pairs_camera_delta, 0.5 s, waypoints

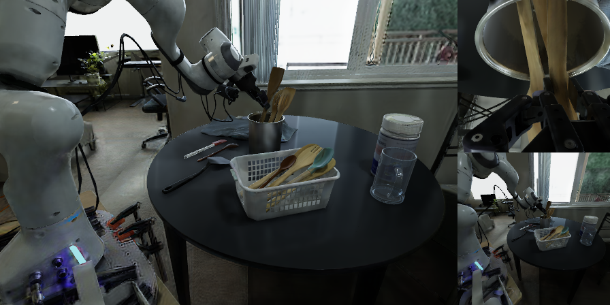R 145 -189 1006, 62 57 55, -39 -39 84, 23. Camera 499, -3 -89 -46

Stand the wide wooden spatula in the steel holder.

position x=-5 y=+25 z=+12 rotation rx=+0.3 ry=-0.4 rz=-0.1 grip=-23
